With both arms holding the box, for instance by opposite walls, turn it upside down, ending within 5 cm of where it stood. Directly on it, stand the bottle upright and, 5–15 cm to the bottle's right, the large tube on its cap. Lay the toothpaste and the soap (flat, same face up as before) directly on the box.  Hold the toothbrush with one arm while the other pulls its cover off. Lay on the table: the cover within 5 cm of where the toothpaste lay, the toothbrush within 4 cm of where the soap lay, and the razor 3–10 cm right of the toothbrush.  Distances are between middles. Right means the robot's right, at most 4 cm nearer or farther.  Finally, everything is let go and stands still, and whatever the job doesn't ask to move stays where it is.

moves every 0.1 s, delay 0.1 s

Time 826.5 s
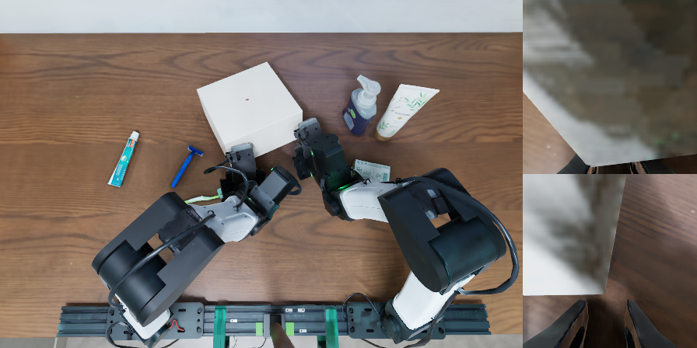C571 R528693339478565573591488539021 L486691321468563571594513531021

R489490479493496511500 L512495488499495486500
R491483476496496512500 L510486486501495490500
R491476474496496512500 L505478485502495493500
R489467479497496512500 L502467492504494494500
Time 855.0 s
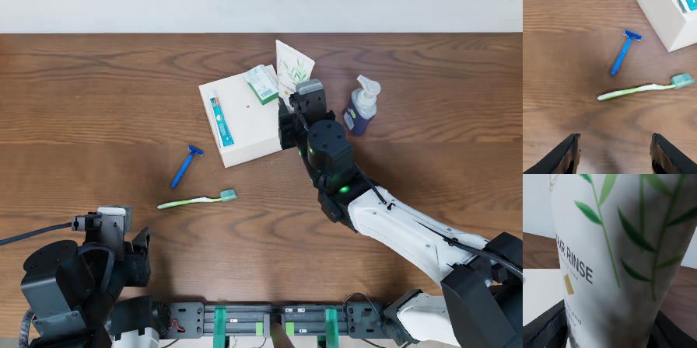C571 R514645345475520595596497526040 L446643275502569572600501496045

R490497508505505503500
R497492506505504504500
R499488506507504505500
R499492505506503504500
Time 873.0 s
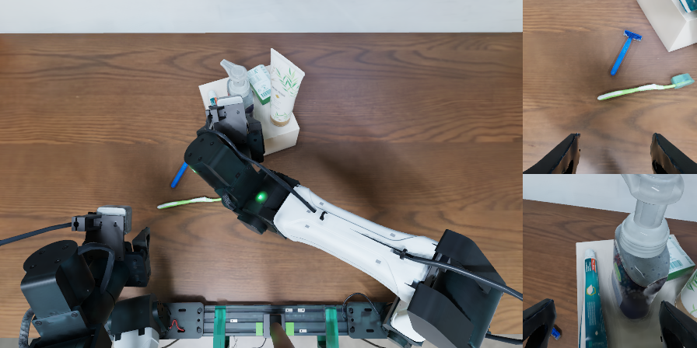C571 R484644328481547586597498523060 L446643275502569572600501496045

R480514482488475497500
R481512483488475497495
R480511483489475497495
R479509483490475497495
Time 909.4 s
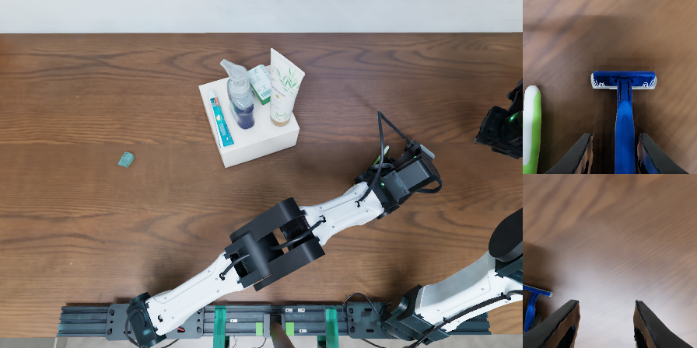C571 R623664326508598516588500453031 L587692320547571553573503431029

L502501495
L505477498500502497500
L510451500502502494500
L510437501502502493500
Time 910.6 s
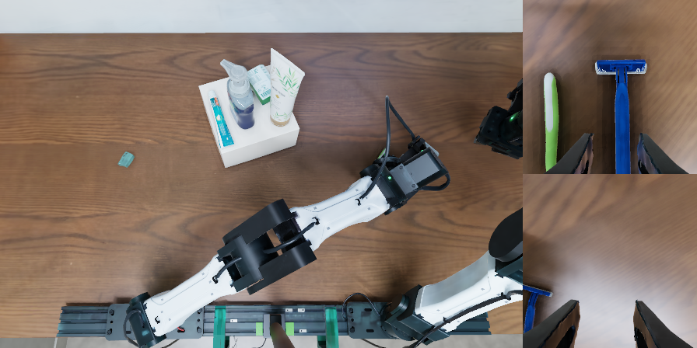C571 R623664326508598516588500453031 L583681317544576548571503430029

L506442500506499491500
L503449499505499493500
L501455497504499494500
L501458497504499495500
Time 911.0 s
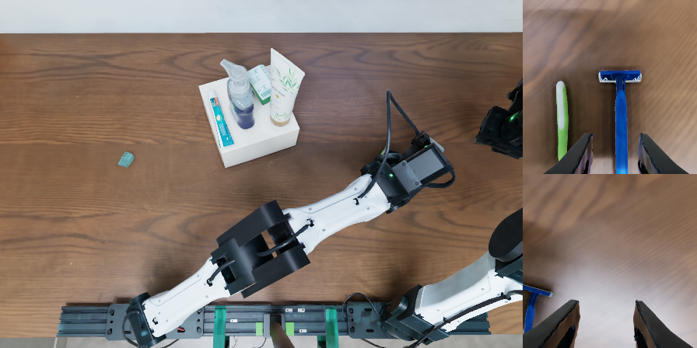C571 R623664326508598516588500453031 L582678316544576547571503430029

L503459498504499494500
L506458499505499493500
L507459500505499492500
L508459500505499492500
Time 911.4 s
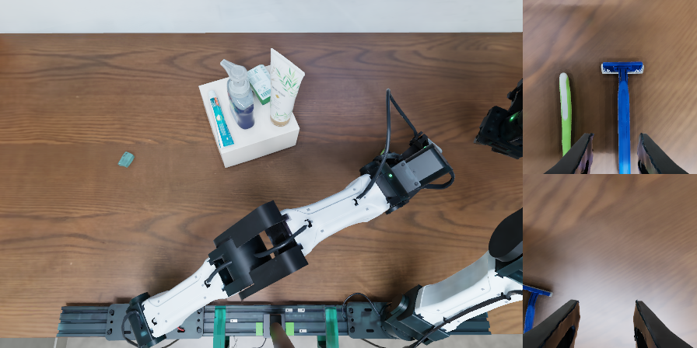C571 R623664326508598516588500453031 L581678316543577547571503430029

L508458501505499492500
L509458502505499492500
L508462502505499493500
L506472503504499495500
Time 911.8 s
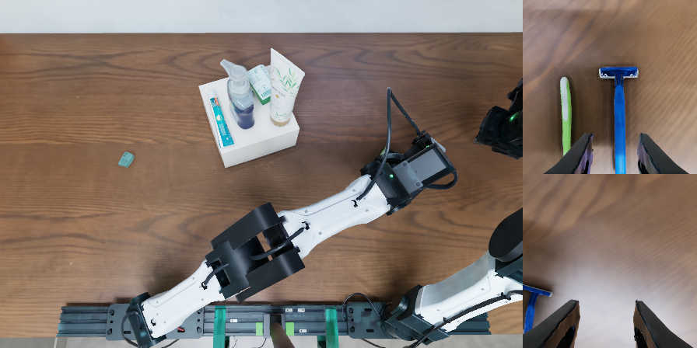C571 R623664326508598516588500453031 L582671315546575548571502430029

L505484504503499497500
L503493504
L501498502
hold
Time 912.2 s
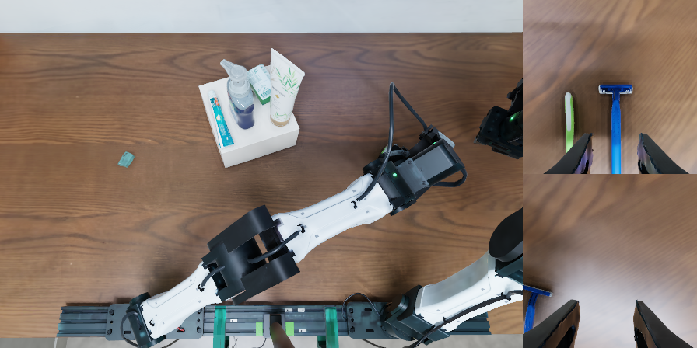C571 R623664326508598516588500453031 L583667316548572551572502430029

hold
hold
hold
hold
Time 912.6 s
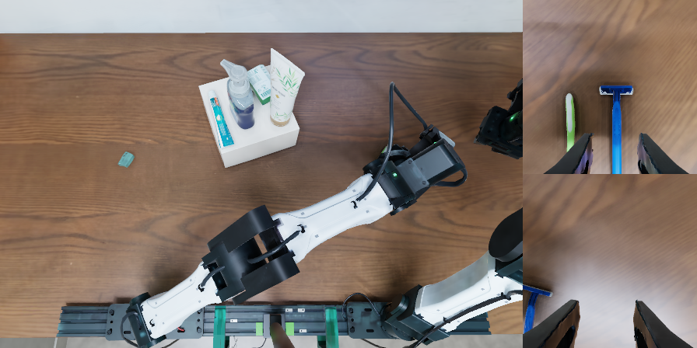C571 R623664326508598516588500453031 L583667316548572551572502430029

hold
hold
hold
hold
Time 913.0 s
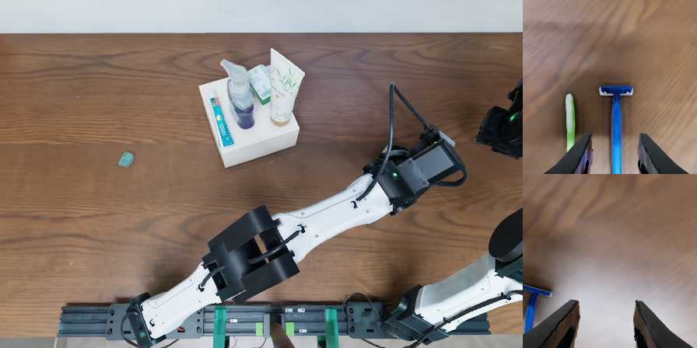C571 R623664326508598516588500453031 L583667316548572551572502430029

hold
hold
hold
hold
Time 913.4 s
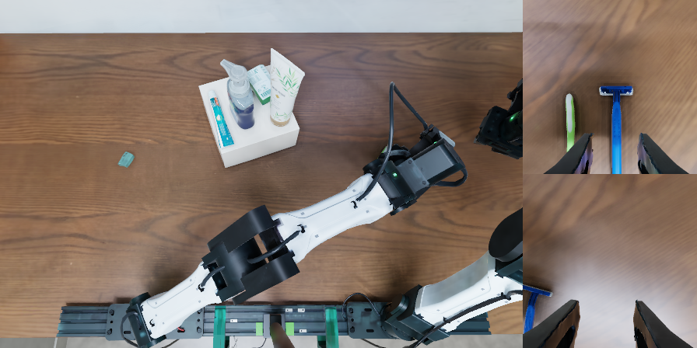C571 R623664326508598516588500453031 L583667316548572551572502430029

done
